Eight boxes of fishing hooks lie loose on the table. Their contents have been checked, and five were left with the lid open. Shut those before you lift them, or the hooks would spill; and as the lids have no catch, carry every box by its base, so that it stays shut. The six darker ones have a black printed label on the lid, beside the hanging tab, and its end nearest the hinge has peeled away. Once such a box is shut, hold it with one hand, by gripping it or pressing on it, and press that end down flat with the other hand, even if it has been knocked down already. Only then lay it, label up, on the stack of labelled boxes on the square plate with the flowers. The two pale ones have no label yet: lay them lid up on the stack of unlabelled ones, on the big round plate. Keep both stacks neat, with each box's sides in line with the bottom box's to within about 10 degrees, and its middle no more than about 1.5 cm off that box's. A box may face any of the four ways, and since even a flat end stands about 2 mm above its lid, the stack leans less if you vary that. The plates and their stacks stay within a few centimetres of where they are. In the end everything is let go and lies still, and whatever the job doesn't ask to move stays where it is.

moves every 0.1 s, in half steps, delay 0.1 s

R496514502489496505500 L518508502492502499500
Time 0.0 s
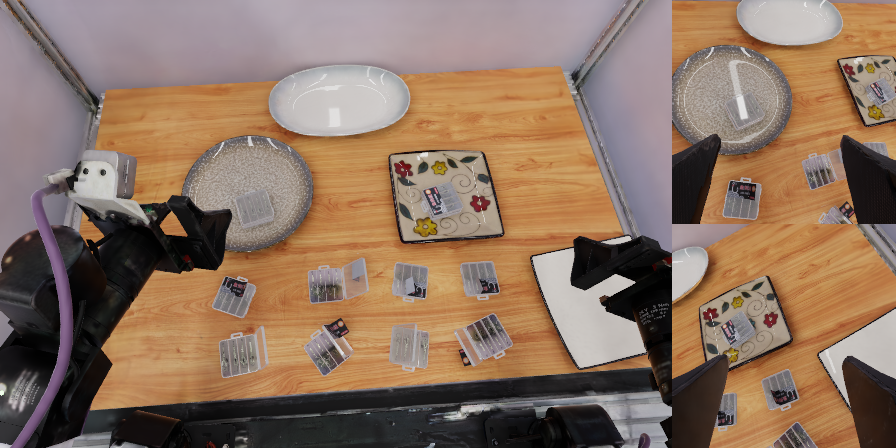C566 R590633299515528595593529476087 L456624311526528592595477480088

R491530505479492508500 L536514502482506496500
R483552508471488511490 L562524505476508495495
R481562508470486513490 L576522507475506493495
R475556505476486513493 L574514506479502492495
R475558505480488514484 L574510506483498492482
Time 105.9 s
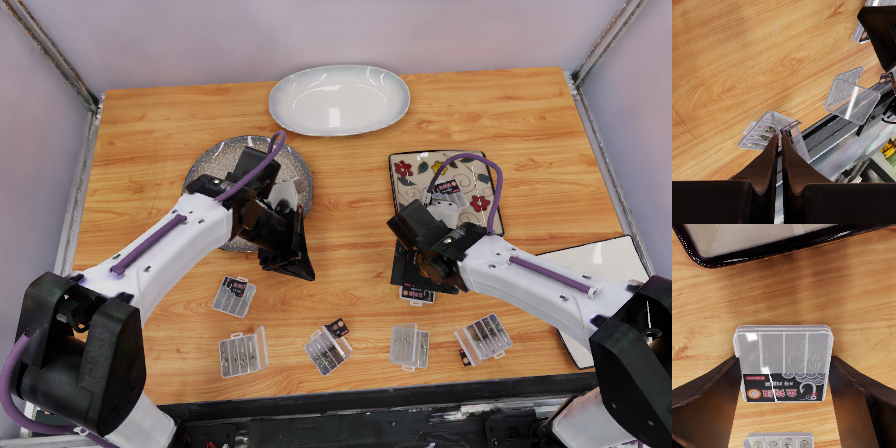C566 R540699307506595532599499484065 L490680303556583499583444499000

R494418517507494507490 L433488438489478507500
R493400523507492507490 L420494422483474508500
R499390540507486507490 L417494418483474510500
R508394551504480504490 L421492420485474508500
R516404554500476502490 L428496423485478508500
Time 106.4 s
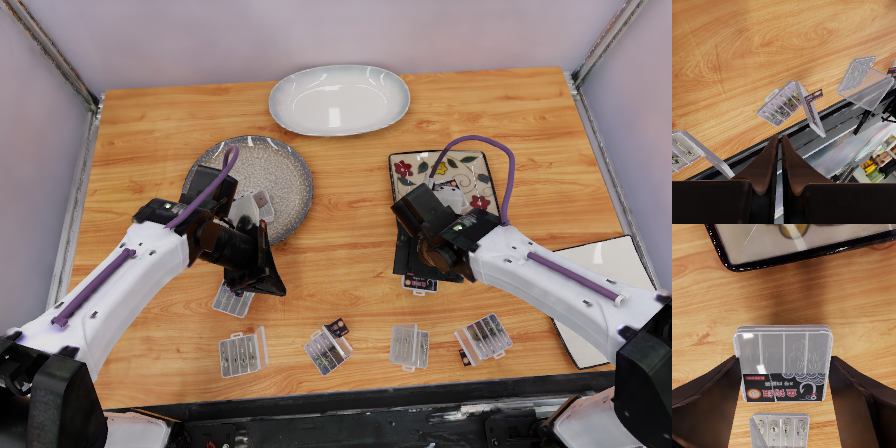C566 R540689311504594534599500488065 L478678296554584505583446511000

R521418561498472502490 L433504420483478508500
R523436563496468502490 L434506422483480508500
R520458555492470499490 L444508427485484506500
R521472559492470499490 L444510425485484506500
R519474565492468499490 L442514423485486506500
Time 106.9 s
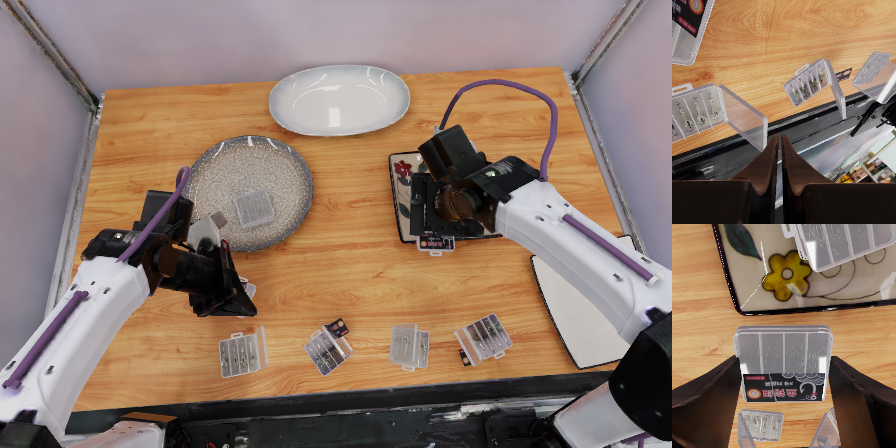C566 R545676325500593536600501500065 L467677287551586509582449525000

R510476550494474501490 L455514432485490504500
R510478552496476504490 L457516435487490505500
R510482550496476504490 L461518435487492505500
R512482556498474504490 L460524431487490505500
R513486564500476504490 L460526431487490505500
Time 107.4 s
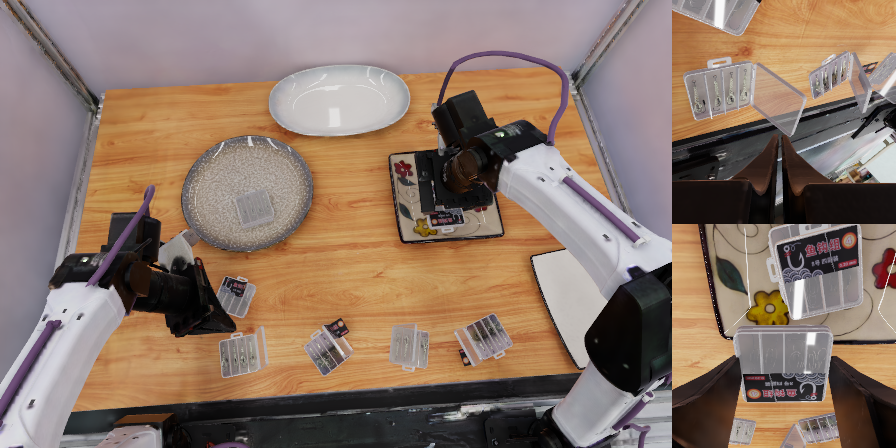C566 R549675337497594533599499512065 L459678281548587511581451534000

R512492554498476504490 L467528434487492505500
R506492549498476504490 L473530438488492503500
R503496541497476506490 L480532443488492503500
R504500537499476506490 L484532448488492503500
R501504526499480506490 L489532454488492503500
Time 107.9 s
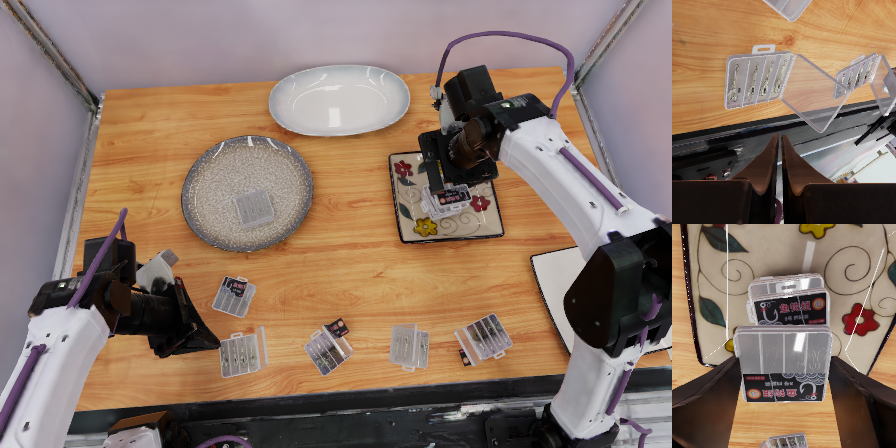C566 R553677347495595531597498523065 L452682275546588512579454541000

R497504522499482506490 L492532461490492501500
R492498517501488506490 L496532467492492501500
R488492515503490506490 L497530473494494501500
R488486513505494507490 L499528478496494502500
R488482513505496509490 L500526482496494502500
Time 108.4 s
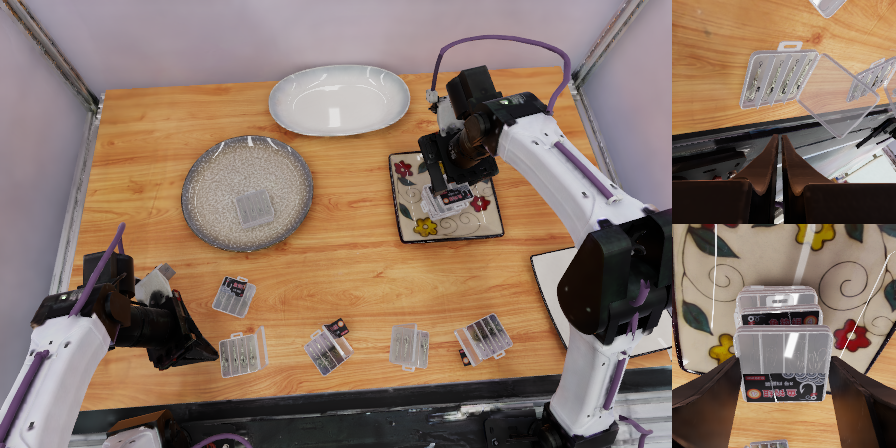C566 R555680349493596528595498531065 L451687272545589510577456546000

R486482513505498509490 L500522480496494502500
R486482513505498509490 L502518480494494501500
R486482513505498509490 L502514480494494501500
R488482513505498507490 L502512480494494501500
R493488511503500506490 L503512478492494499500
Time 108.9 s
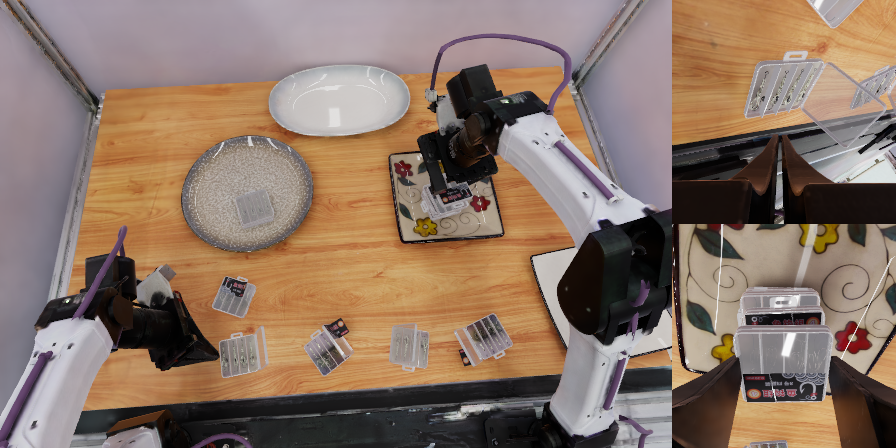C566 R554680349492595529595499532065 L451689272544589512577456546000

R497496506 L505510476492494499500
R500510502 L505508478492496499500
R500518500 L501502488
R500520498 L501500494
R500526496 L501500494
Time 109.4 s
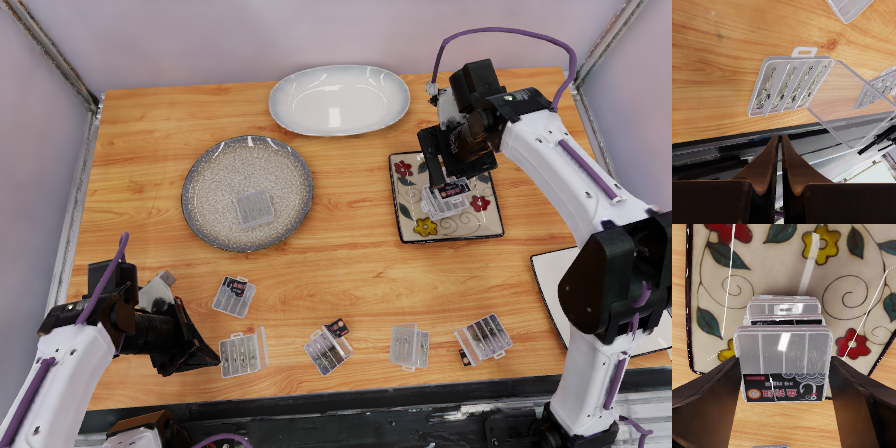C566 R553678351489594531595501532065 L451690270543589511577457548000

R503532492 L501500494
R503532488 L501500494
R503534488 L500500496
R503536488
R503536488
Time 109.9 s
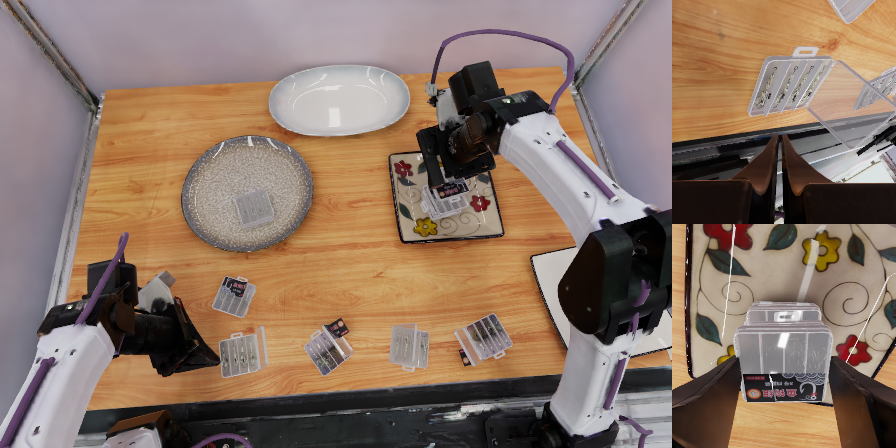C566 R553680352488594532595501532065 L451690270543589511576457548000

R503534488
R503530488
R503526488
R503524488
R503524488494500497490
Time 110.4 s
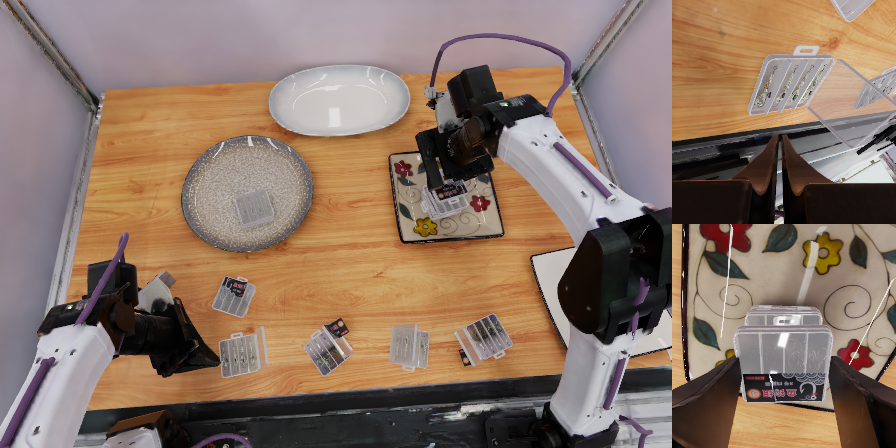C566 R553681352488594532595501532065 L451690270543589510576457549000

R504524486494500497490
R503522488494500497490
R503514492
R500504498
hold
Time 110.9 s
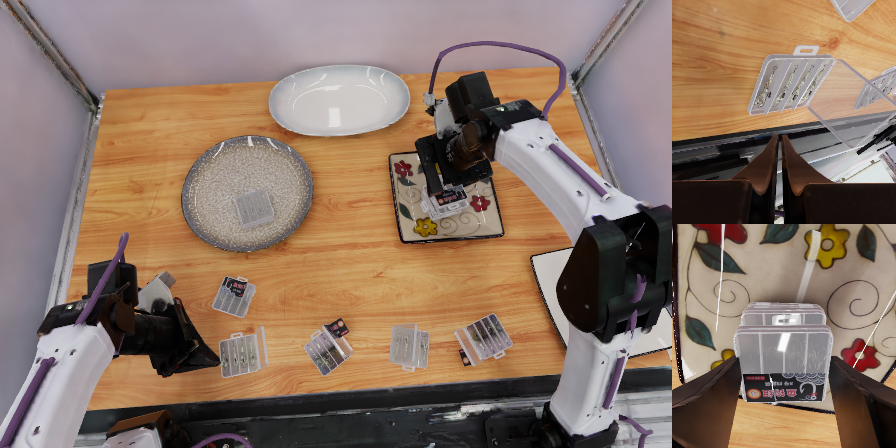C566 R554684351489595530595501532065 L451690270543589510576457549000

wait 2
R500500500
R500504500
R500506500
R500508500
R498504500502500500522
R498502502502500500522
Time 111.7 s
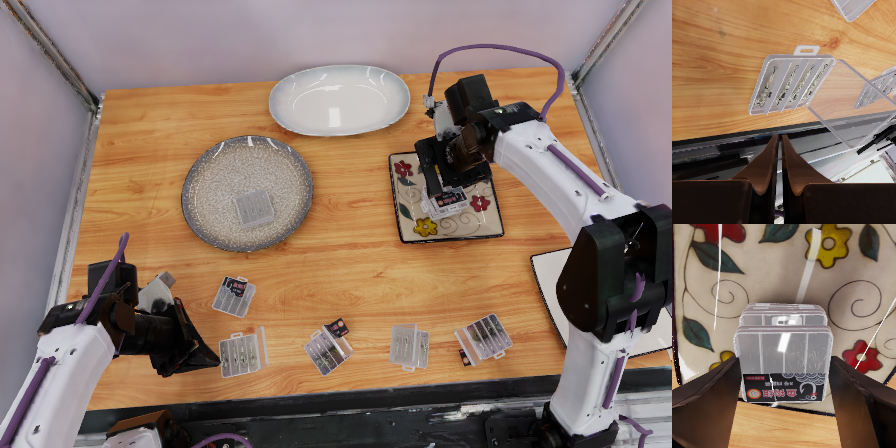C566 R554685350489595530595501532066 L451690270544589510576457549000

R498500500500500500520
R498494502
R498494502
R498494502
R498494502
R497476506506500501500 L502508500
R495458509510500503500 L504514500
R495430509510500503500 L504522500
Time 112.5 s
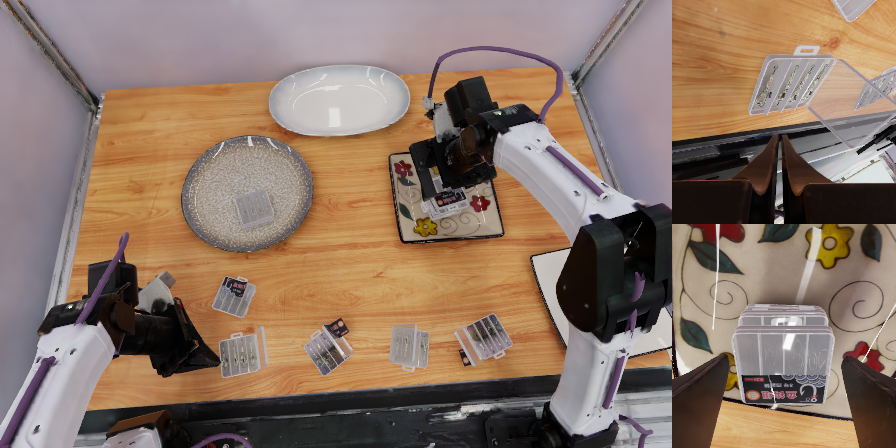C566 R554686350489595529595501532086 L451690269544589509576458549000

R495404507510500503500 L506526505
R483384494507502507500 L505524511
R471382472503504508500 L505522513506500501500
R475406459499504508500 L504514515506500503500
R460420441497506510493 L505512513506500501500
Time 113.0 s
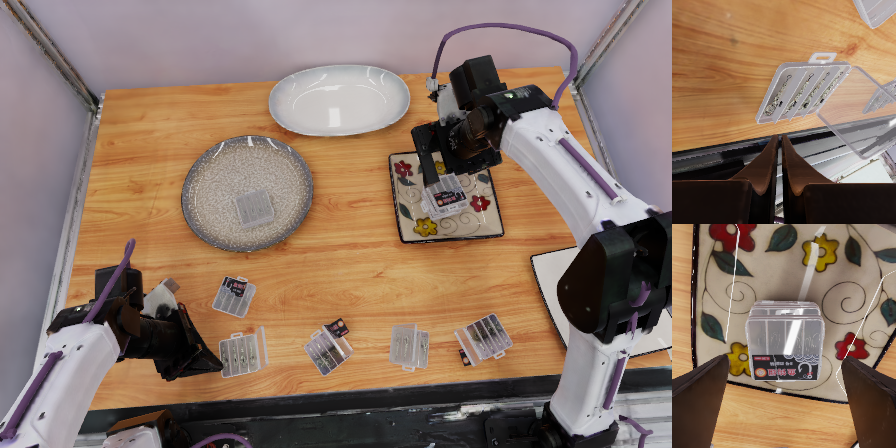C566 R552676352488594532595501531086 L452694268544589508576458550000

R446432429497506512493 L505510513
R434440422496508514495 L505510511
R429452415494508515483 L505508509
R430466411492510515483 L505506509
R433476414492512515487 L505504507
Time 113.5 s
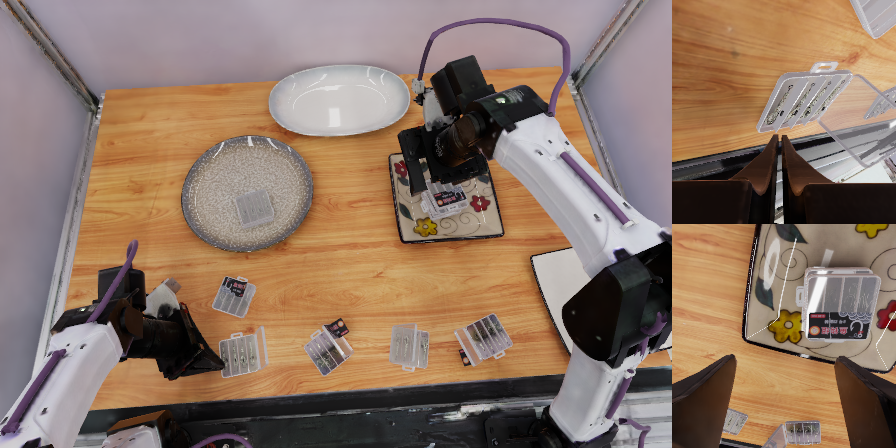C566 R542668341484594530595506531070 L452696269544589509576458550000

R455480436495512511500 L505502507
R452482442496512514483 L505502507
R446482443498512514483 L505502507
R437486432496512516487 L503502506
R450480448498510514500 L502500504
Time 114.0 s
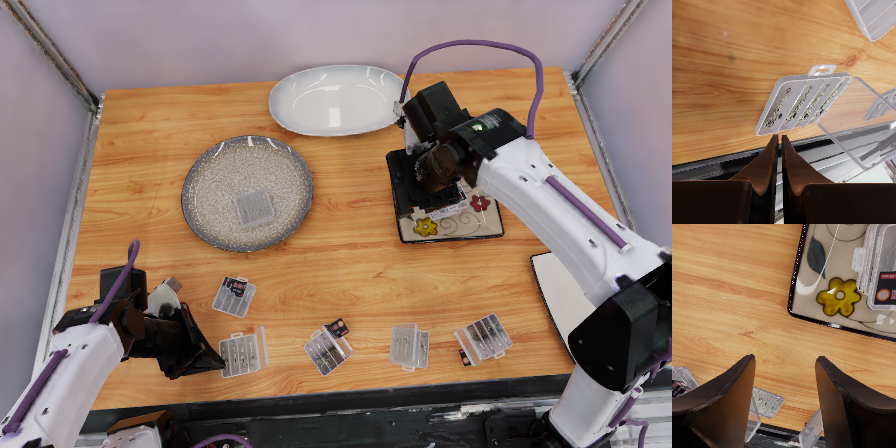C566 R532669329482595525596511527047 L452696269544589509576458549000

R444482447500510514483
R443484449500510516483
R439490439498512516488
R449486452500510514500
R445488449500510514483
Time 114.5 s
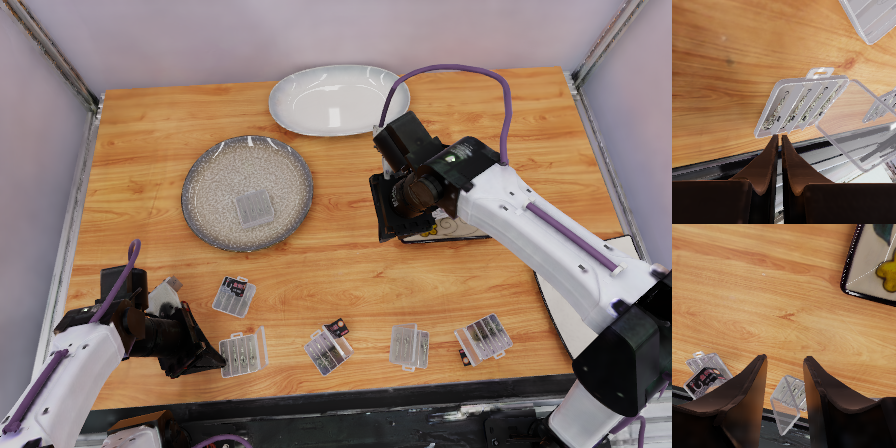C566 R522670318478595522596516525030 L452696270544589510576458549000

R445490449500512516483
R438494441498512516487
R451490454498510514500
R445490451500510514492
R445494451498512516492
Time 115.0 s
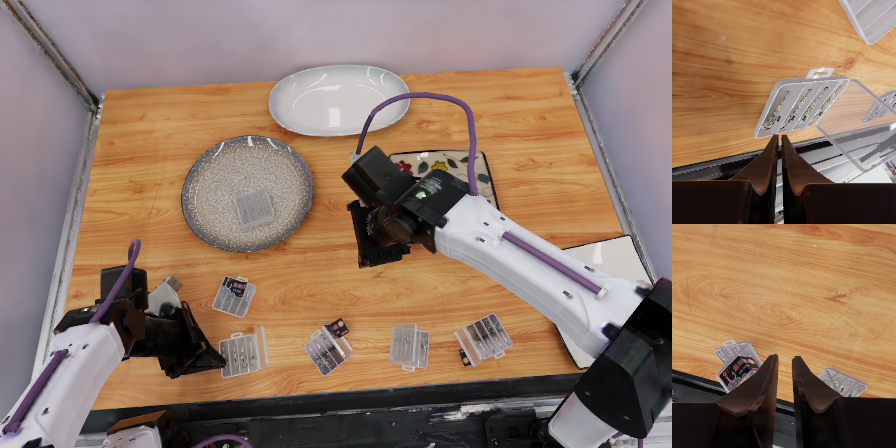C566 R511673307474595520595521523012 L452696270544589510576458549000

R444500445498512516495
R437502438496512516496
R431500438498512516500
R443494453498512516500
R445500455498514514500
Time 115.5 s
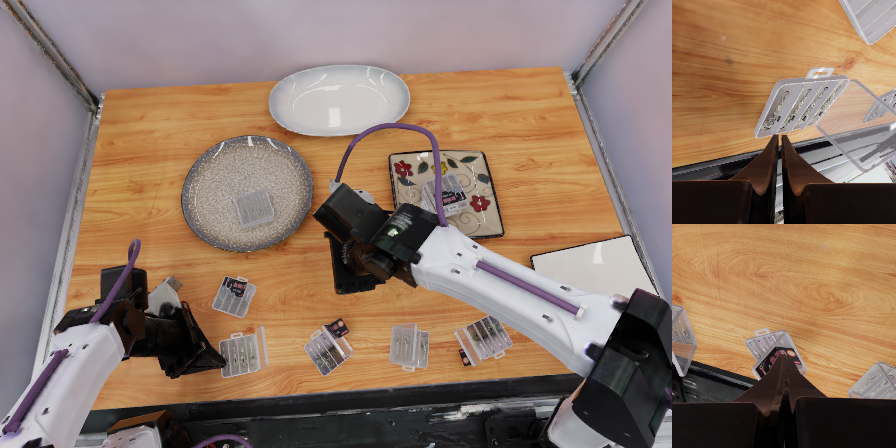C566 R501676296470594517595526519000 L452696270544589510576458549000

R446506458496514514500
R445512453497514512500
R445518453497512512500
R449522456497512510500
R456530465495512507500
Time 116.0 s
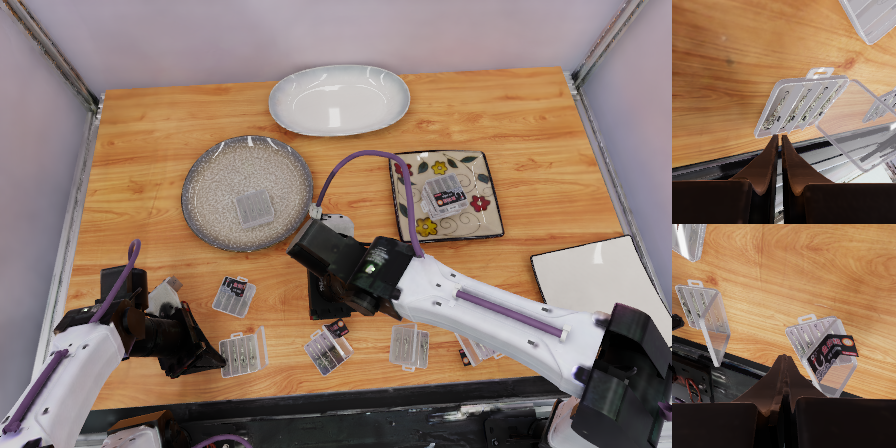C566 R491678286464592516593534516000 L452696270544589510576458549000

R461532471495512506500
R465536476496512504500
R469534476496510504500
R472532479498510502500
R476530483498508502500
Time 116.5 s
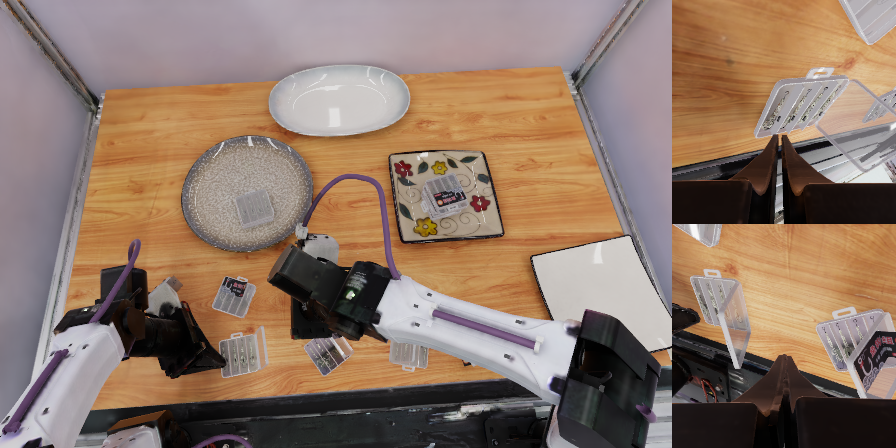C566 R484682280461591514592538512000 L452696270544589510576458549000

R478530485498508502500
R481530488498508502500
R483530488498508502500
R489524491498508502500
R491522493498506502500
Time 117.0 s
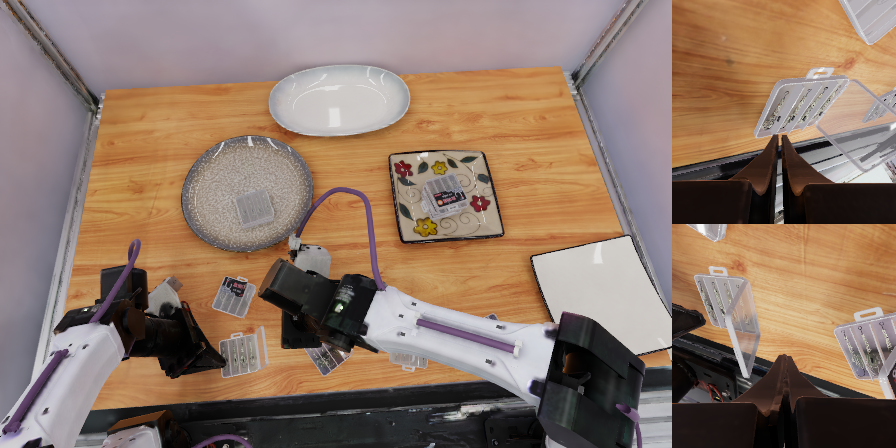C566 R480685277459590514591540510000 L452696270544589510576458549000

R491524493498506502500
R493522495
R495526493
R495526493
R495524493
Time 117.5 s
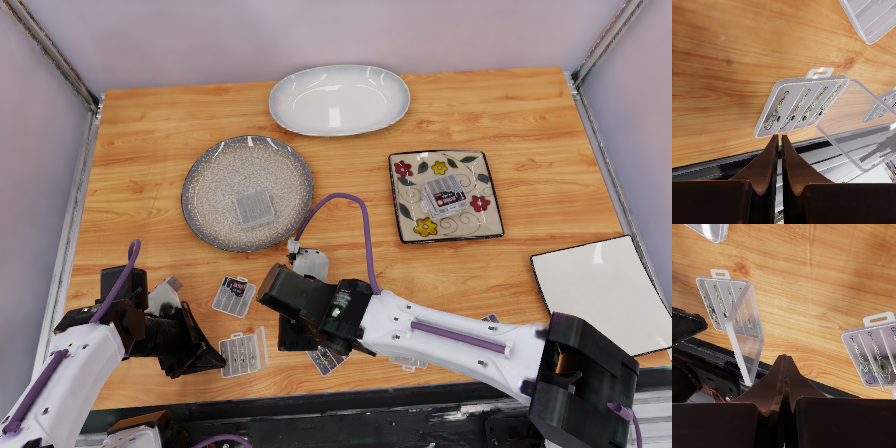C566 R478687276458590514591541508000 L452696270544589510576457549000

R495524493
R499520494
R500516496
R502514496
R502514496
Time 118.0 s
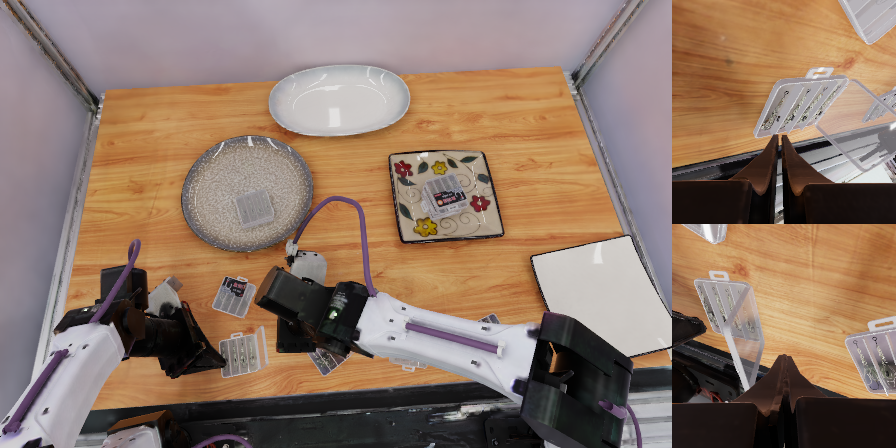C566 R477688276458590514591542508000 L452696270544589510576457549000

R502514496
R502512496
R500510498
R500504500
hold
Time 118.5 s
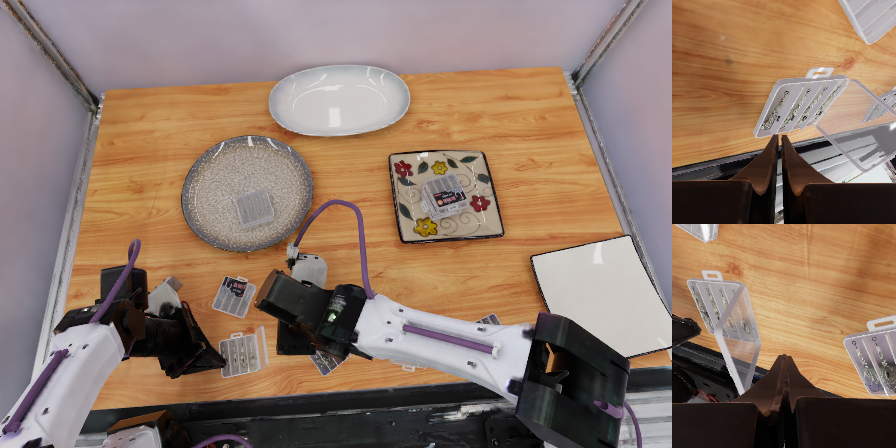C566 R478690275459590513591541507000 L452696270544589510576457549000

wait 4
L500504500
L500508500
L500514500
R500500500 L500518500
L500522500
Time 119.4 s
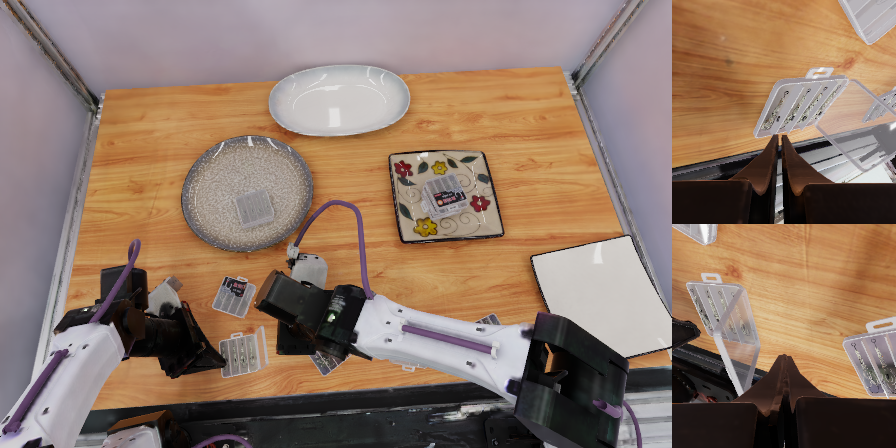C566 R478690275459590514591541506000 L452696270544589510576457549000

L502526498
L502526498
L502526498
L502526498
L502526498
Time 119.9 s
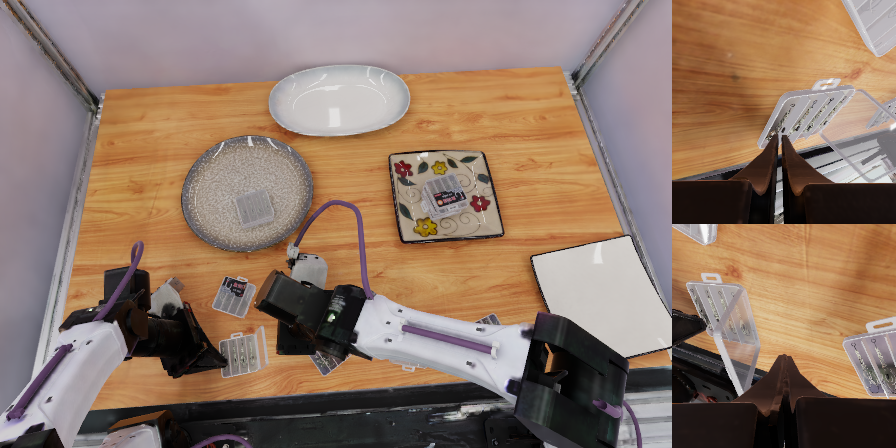C566 R478690275459590514591541506000 L452699270544589510576457549000

R490500499 L502524498
R480498498 L502522498
R466498496 L502518498
R452494495 L500516498
R446484496 L498516496
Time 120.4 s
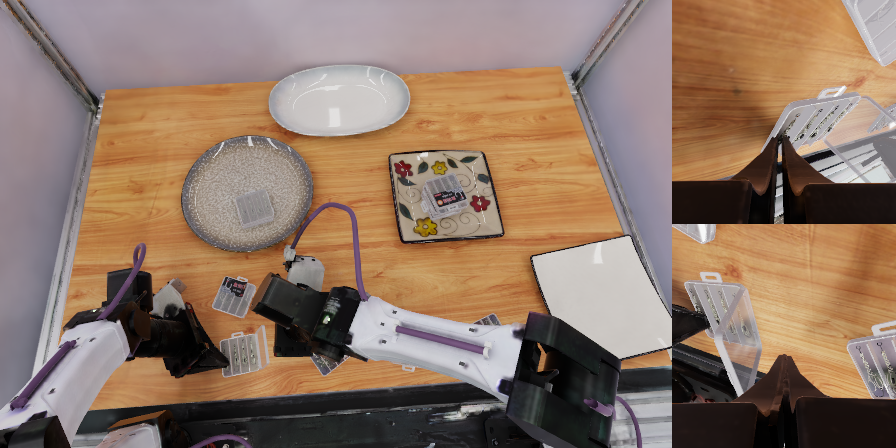C566 R476691274459590513591540507000 L453700270545589510575456549000

R448480494 L498516496
R454480495 L496516496
R456482495 L496516496
R461486491 L496514498501500506500
R465488492 L494510499503500508500
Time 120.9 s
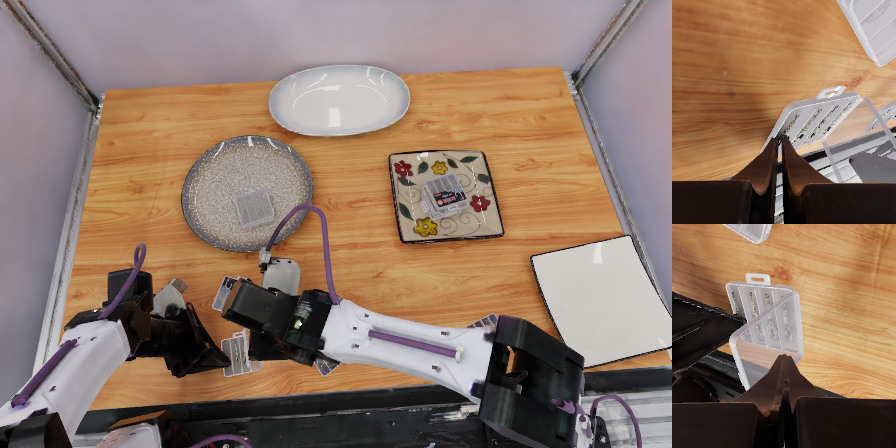C566 R466690273458590514591541508000 L454700270547588511574455549000

R479490494 L489494505505500511500
R488490497 L487478509509500511500
R496492502 L483452506507500511500
R496490504 L484428500505500509500
R494490503 L471436491501500506500
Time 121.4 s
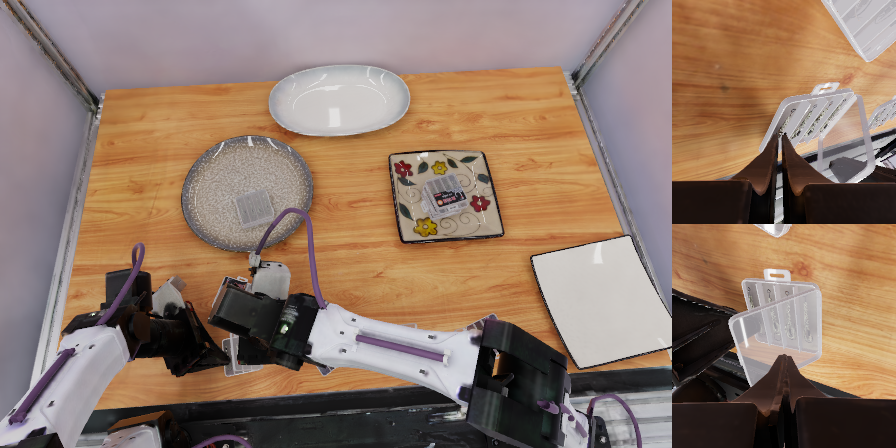C566 R463690272459590513591541508000 L453698271545588514575454547000

R493490505 L458456477
R494492503 L463480470494500503500
R498496502 L467498468494504503500
L473504475498508504500
L474506483500506504500
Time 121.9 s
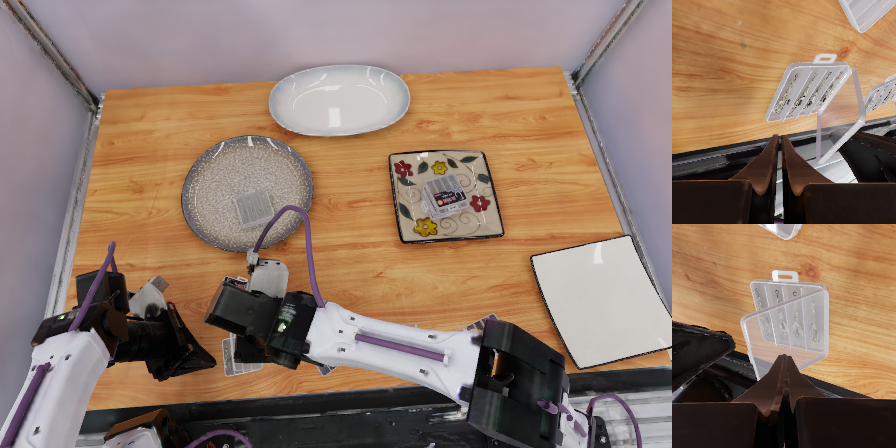C566 R462688272459590514591541507000 L449692269544588515575455549000

L482514486
L490518485498506504500
L494522485
L493524489
L491520495
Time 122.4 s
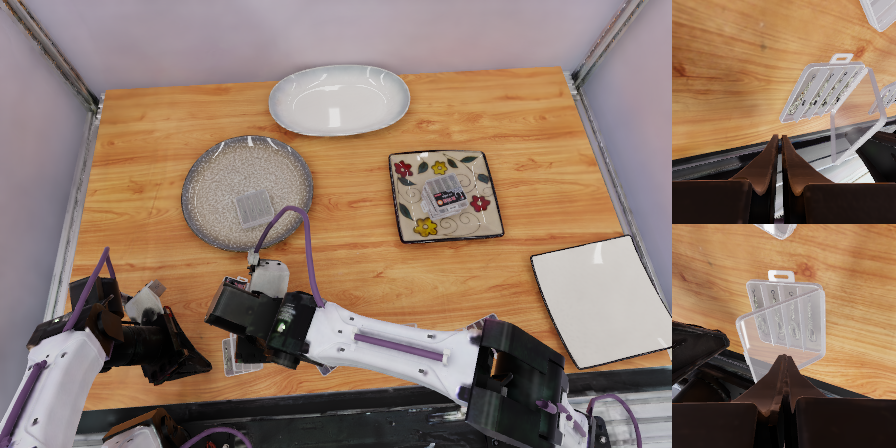C566 R463689272459590514591540507000 L447694268545588514575454547000

L490520499
L490520499
L490516499
L490512497
L490508497
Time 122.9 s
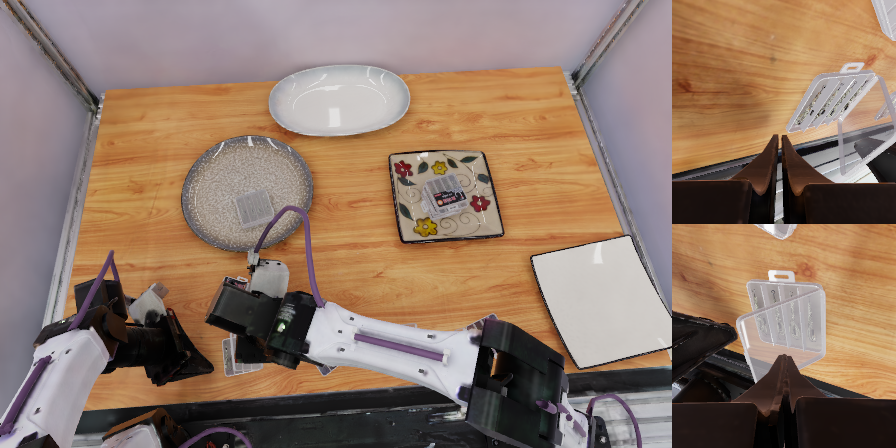C566 R463689272459590514591540507000 L447697268545588514575454547000

L491506495
L493506493
L493504493
L493504495
L494502497
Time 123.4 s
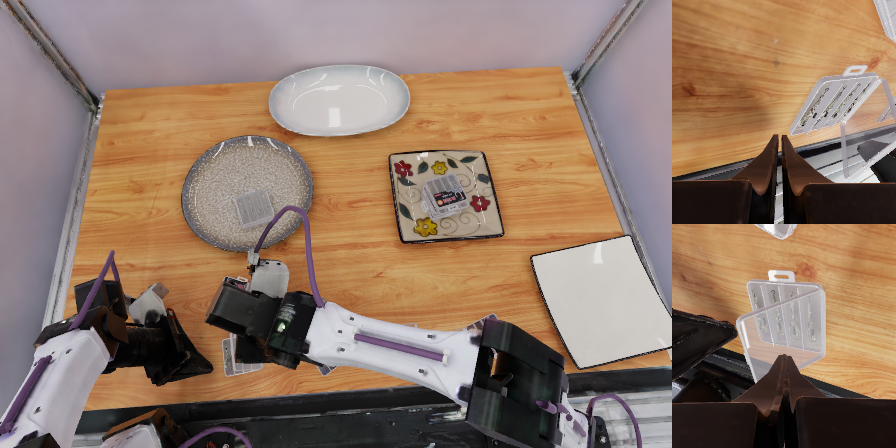C566 R463689272459590514591540507000 L446698268544589514576455547000

L496502498
hold
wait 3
L502502498
L504504498
L506508501
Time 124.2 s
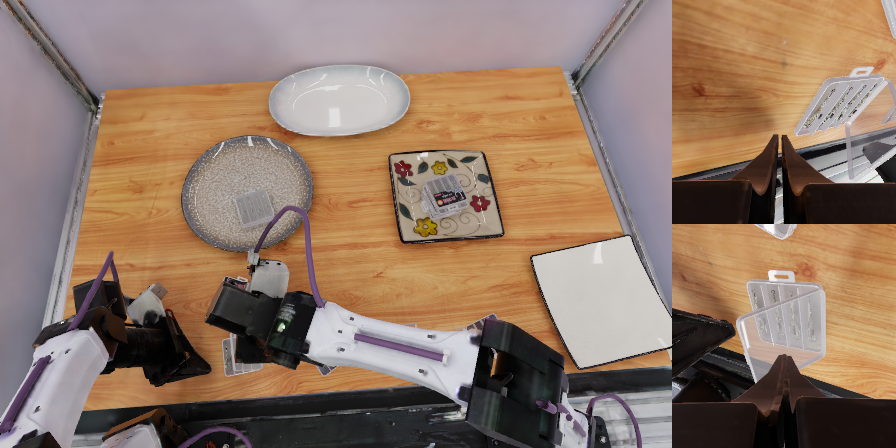C566 R463689272459590514591540507000 L446698267543589513577456547000

L506510503
L505510507
L505510509
L507510509
L509510509
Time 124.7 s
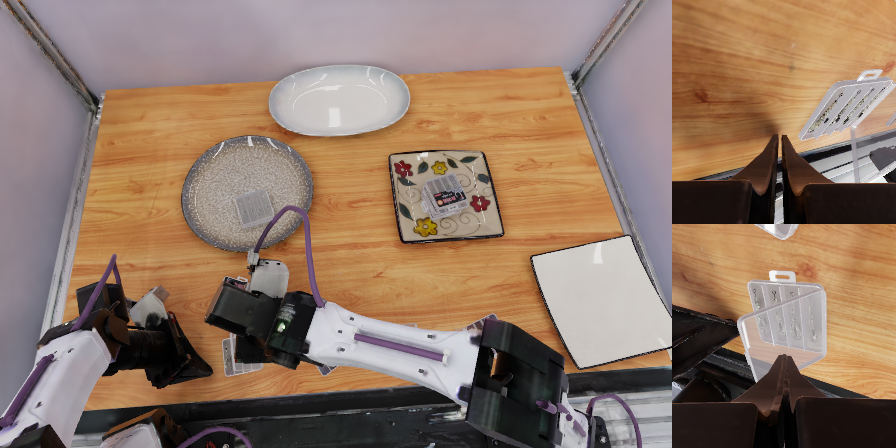C566 R463689272459590514591540507000 L446700267543589513577456547000

L509510509
L509510511
R496504500 L507512511
R490510499 L507514511
R480520496 L503514510
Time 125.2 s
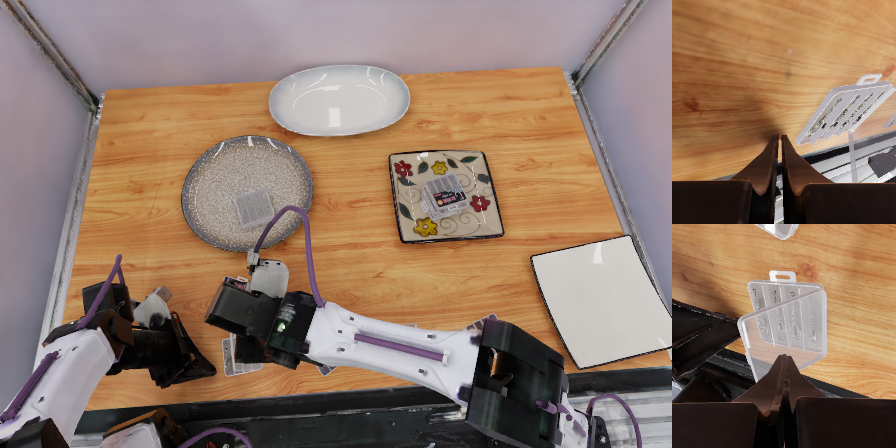C566 R462688272459590514591541507000 L447701267544589512576456548000

R471532493 L501514508
R469538486 L499514508504500504500
R472538483 L497514508503500506500
R480532486 L497514508503502506500
R487524490 L495514507503502506500
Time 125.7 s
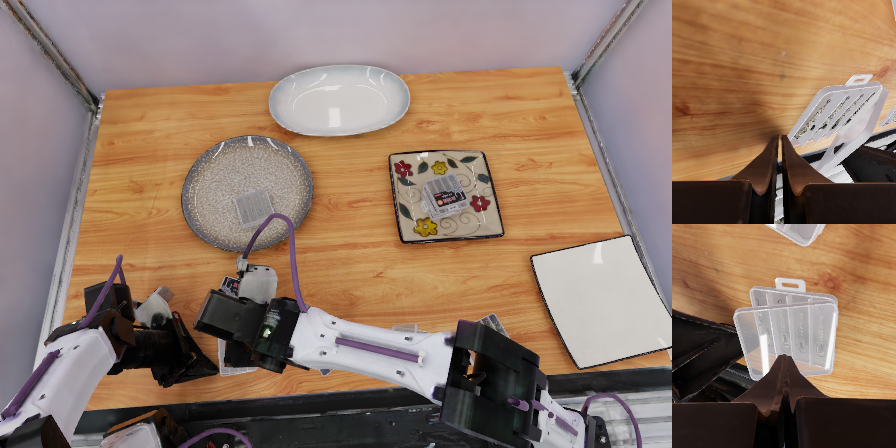C566 R457693270459590513591540508000 L448701267546588513574454549000

R493522495 L491510511507502509500
R496524500 L484506514511502509500
R498524500 L482490516511502511500
R502526498 L482476516513502512500
R506524497 L482468516513502512500
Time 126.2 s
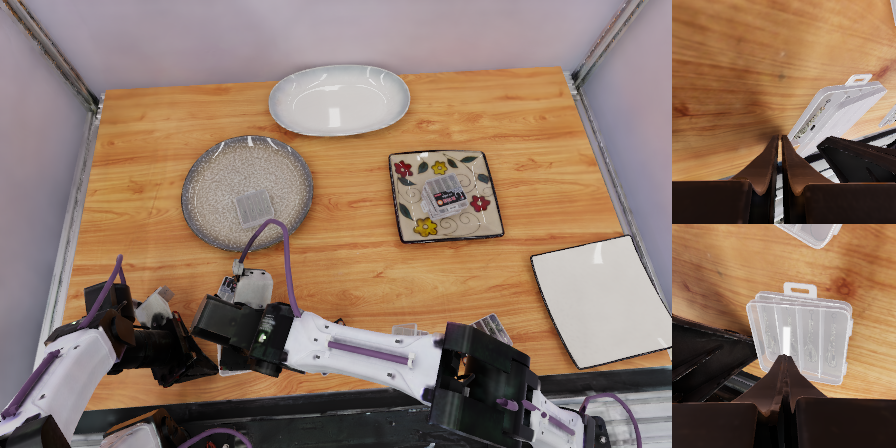C566 R455695270457589514591542507000 L448701267545588513575454548000

R508524497 L486462517509502507500
R511524495 L490460515506502505500
R511524495498502496500 L495464511
R513524493497502494500 L495464509
R515526494497502494500 L497466508
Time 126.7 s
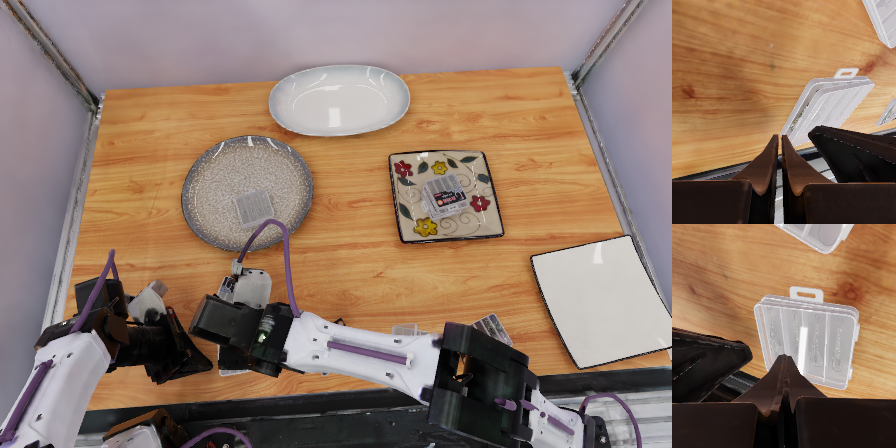C566 R454695270456589514590543508000 L446697269542589516577456546000

R515526494497502494500 L497464510
R515526494497502494500 L497466512506500503500
R513520495499500494500 L497472510506500503500
R511516495 L497478512506500503500
R513516495499500494500 L497482512
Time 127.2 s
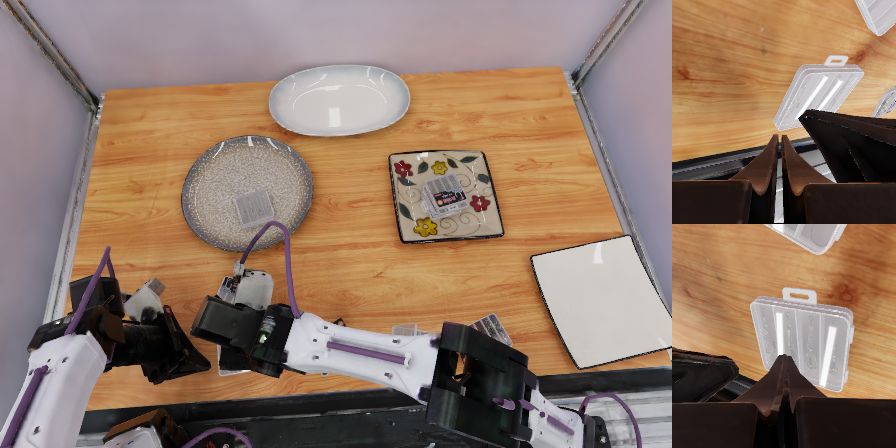C566 R455696270456589514590543506000 L446694268542589516577456546000

R513514495499500494500 L495482511
R513514495499500494500 L494482513506500501500
R513514495499500494500 L494482513506500503500
R515514496499498492500 L494486513506500503500
R515514496499498492500 L497490508
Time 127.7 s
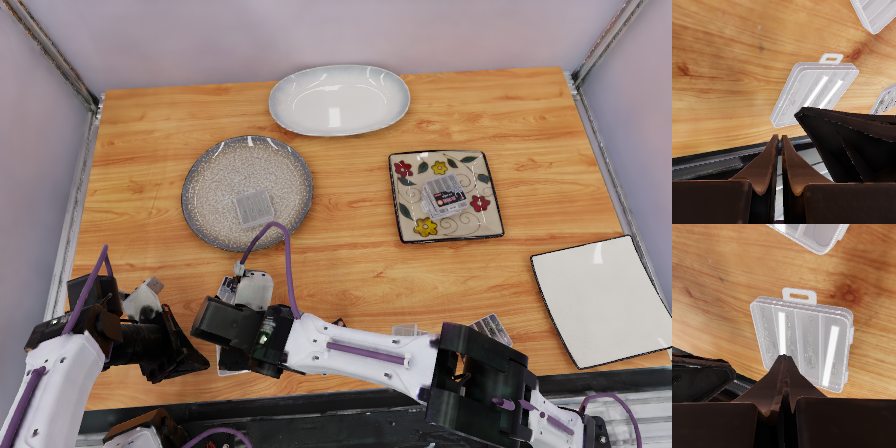C566 R454696270456589514590544506000 L446693269542589517577456546000

R515514496499498492500
R515514496499498492500
R514514498499498492500
R514514498499498492500
R514512498499498492500
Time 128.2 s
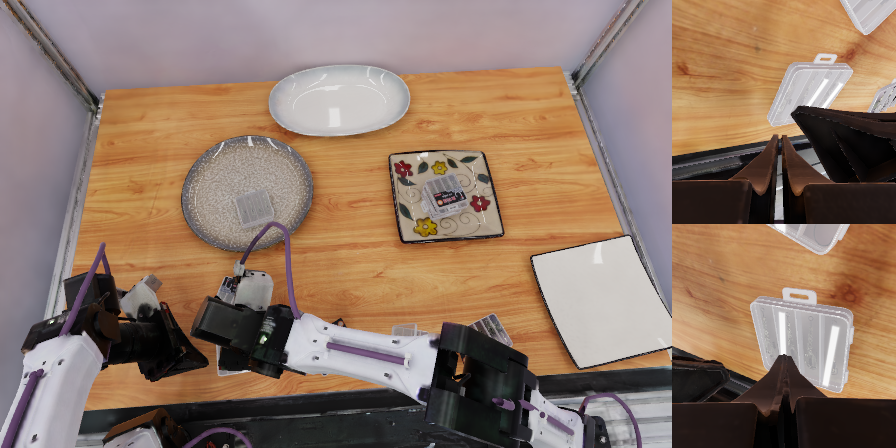C566 R454696270456589514590544505000 L446692270541589518577455545000

R506490499500498498500
R502468500502498502500
R502438500 L502502502
R502410500
R500406502
R506382505507500511500 L516500498496498500500
R507360511512502521500 L531498495494496499500
R500358514513502526500 L533498496494494501500
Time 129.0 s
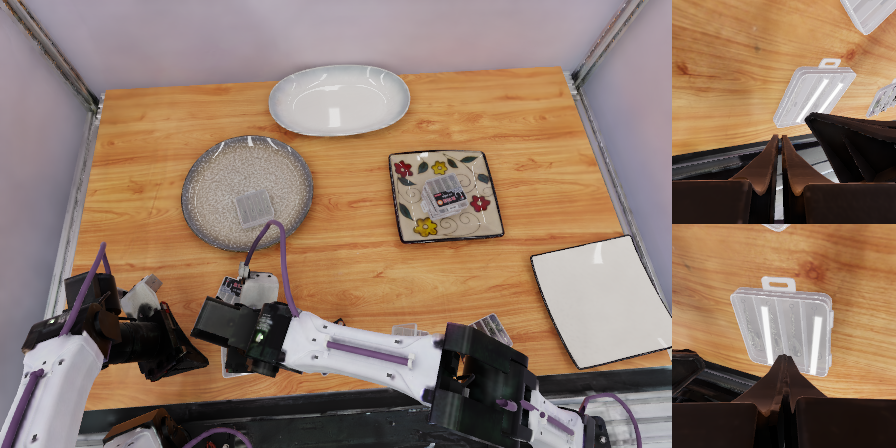C566 R460696268466593512594534505000 L446692270541590517577456545000

R516350518515502530500 L545498495492490501500
R528358521516502532500 L553500494490488501500
R550374522517504530500 L567504492488488501500
R524386523517504530500 L549508494490486501500
R518388532518504534500 L547512495490482501500
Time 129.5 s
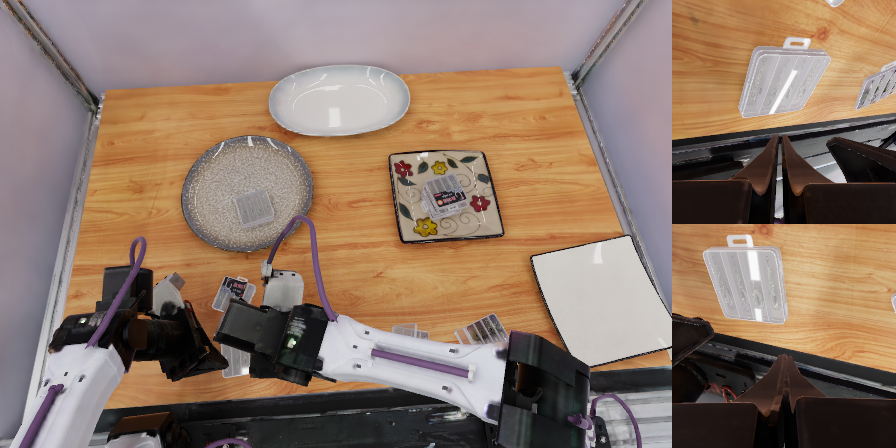C566 R473686266467593514595532506000 L456689269540591513579458544000

R521392541520506537500 L547514495490480501500
R544402539518506532500 L555514494492484501500
R551398544520506535500 L561512493492484501500
R545394547522506537500 L561514499492482501500
R529404544520504537500 L548514502494482501500
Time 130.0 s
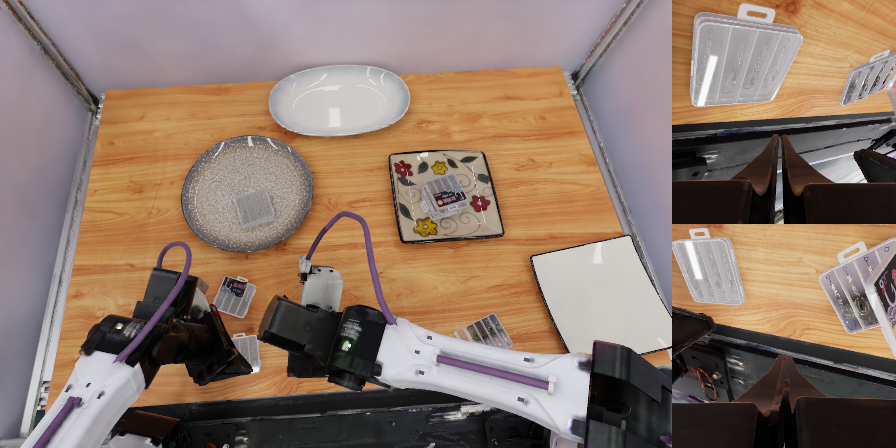C566 R487680268466592519594534505000 L466689266539592510578462549000

R529416542520504535500 L548516504494482501500
R533426542520504535500 L550520506492480503500
R539440543520504533500 L554522502492484503500
R537440547520504533500 L554522504494484503500
R521444547522504535500 L549518512498484502500
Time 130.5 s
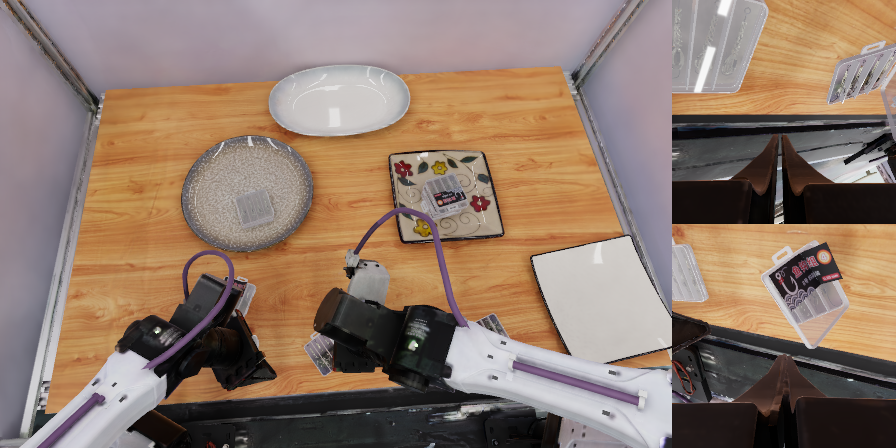C566 R502679271464590523593536504000 L476691264536593506578466553000

R513454546522502533500 L547516515498484500500
R501464542520502533500 L542514517500484500500
R493466543520502533500 L540514519500486498500
R479466544520502533500 L538512518502488498500
R471464543520500533500 L536512520502488498500
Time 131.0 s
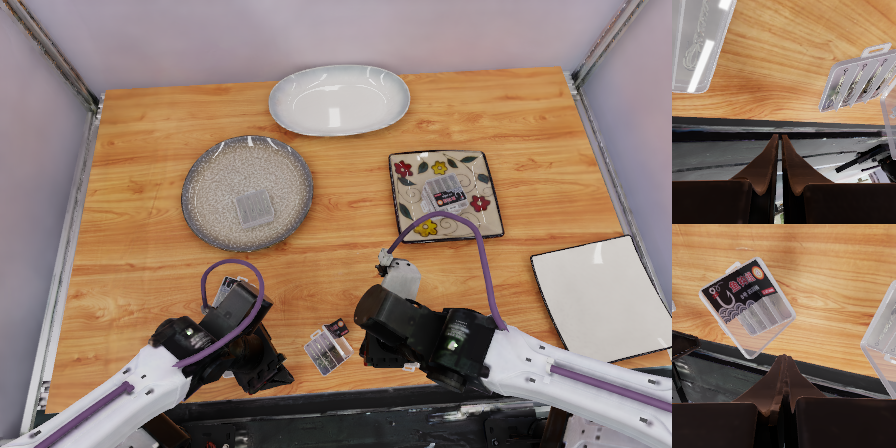C566 R512684273464589527593536504000 L482694263534594504576470558000

R463462544520500535500 L532514518502490498500
R459462544520502535500 L530514518502492496500
R457462541520502533500 L524514517502492496500
R455460539520502533500 L520516516504494496500
R455454539519502530500 L517512514504496498500
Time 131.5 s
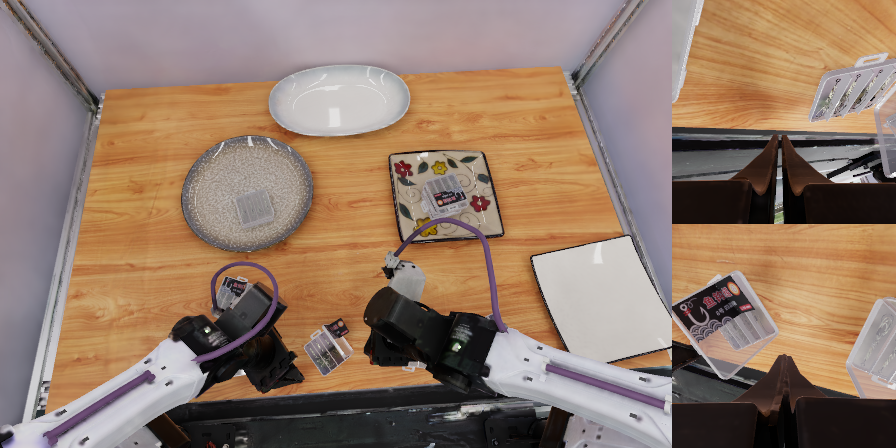C566 R514689275462588529592539504000 L486696264534594503574471561000

R457456539519502528500 L513512510
R457458539519502528500 L507514507
R459460538517502526500 L507512507
R462464536515504524500 L505510507
R459464538515504524500 L504510504
